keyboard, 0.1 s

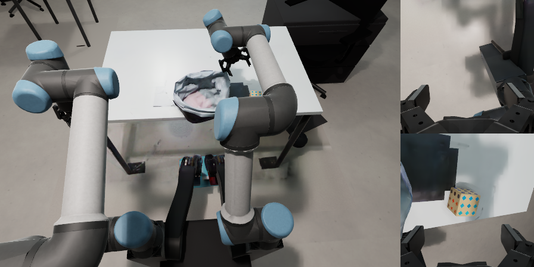R 192 768 859, 51 86 -8, 85 -49 18, 85. L -398 666 452, -1 99 -15, 98 -2 -18, 85. Camera 970, 0 84 54, 100 0 0

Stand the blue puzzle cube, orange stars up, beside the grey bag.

R> d2 f3 k1 q1 j1
